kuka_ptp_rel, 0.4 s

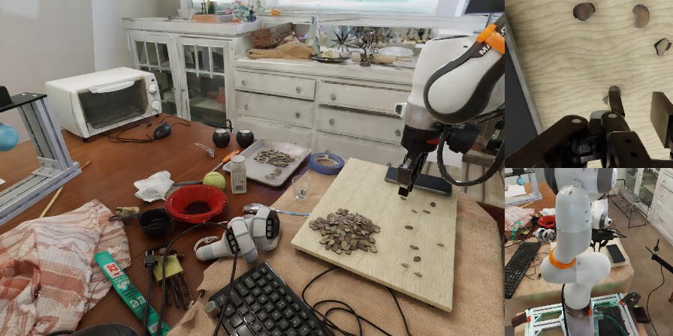R joints -7 3 -19 -151 3 152 -16, 379 -182 80, -3 2 -100, 20 98 2, 27. Camera 382 535 501, 46 -73 -51, -85 -53 0

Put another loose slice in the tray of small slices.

PTP_REL {A1 -0.19, A2 2.07, A3 0.31, A4 -0.74, A5 2.02, A6 2.90, A7 -1.64}
GRIP(26.5)
